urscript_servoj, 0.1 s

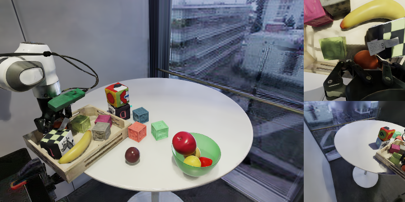R joints 33 2 -2 -162 3 163 -83, 309 178 32, -3 -2 -100, -93 -38 3, 68. Camera 190 -490 483, 60 64 -48, 72 -69 0
servoj([0.5684, 0.0310, -0.0369, -2.8316, 0.0473, 2.8437, -1.4511])
rq_move(58)

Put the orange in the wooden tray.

servoj([0.5753, 0.0477, -0.0289, -2.8296, 0.0644, 2.8858, -1.4534])
rq_move(174)
